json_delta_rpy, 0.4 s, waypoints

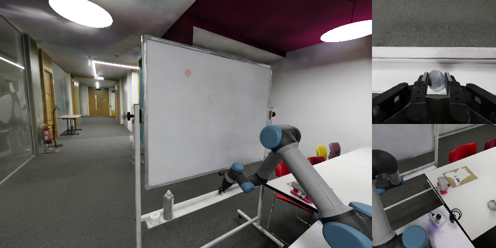R 704 79 -8, 47 0 -88, 0 -100 0, 26. Camera -96 881 654, 86 -49 -13, -49 -87 3

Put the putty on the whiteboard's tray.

{"arm": {"position": {"x": -1.4, "y": -0.2, "z": -3.7}, "rotation": {"roll": 0.0, "pitch": 0.3, "yaw": 0.0}, "grip": 0.00}}
